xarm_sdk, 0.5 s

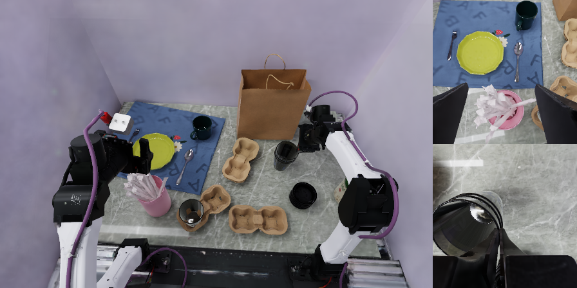R 416 -263 130, 47 12 -87, -1 -99 -14, 4. L 238 288 351, 89 -16 -44, -17 -99 1, 87. Camera -120 39 935, 56 3 -83, 5 -100 0
right.set_servo_cartesian([416.3, -263.1, 130.4, -171.0, -27.8, -4.8])
right.set_gripper_position(36)
left.set_servo_cartesian([237.7, 287.7, 350.6, 179.3, -64.1, -9.3])
left.set_gripper_position(843)

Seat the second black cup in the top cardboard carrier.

right.set_servo_cartesian([409.2, -263.9, 190.0, -171.1, -25.7, -5.1])
right.set_gripper_position(1)
left.set_servo_cartesian([237.8, 287.7, 350.6, 179.3, -64.1, -9.3])
left.set_gripper_position(849)
